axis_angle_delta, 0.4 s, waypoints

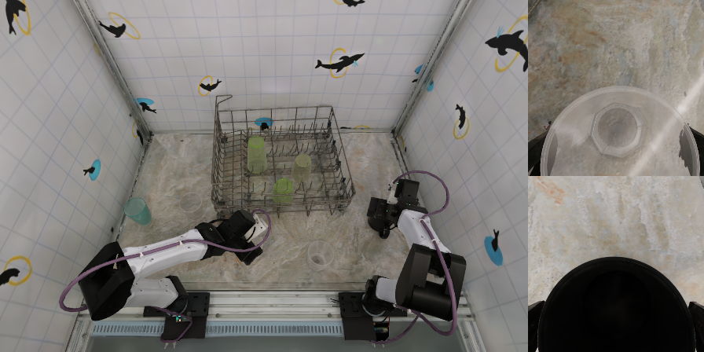R 292 -399 84, 49 -16 -86, -30 -95 0, 95. L 178 72 80, 30 -39 -87, -79 -62 1, 82. Camera -171 15 971, 57 2 -82, 0 -100 -2

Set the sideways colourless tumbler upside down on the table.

right position: -3.8 1.8 3.2; rotation: 0.54 0.83 0.15 5.8; gripper: 9.5
left position: -0.2 -0.2 4.3; rotation: -0.82 0.51 0.28 7.1; gripper: 7.7
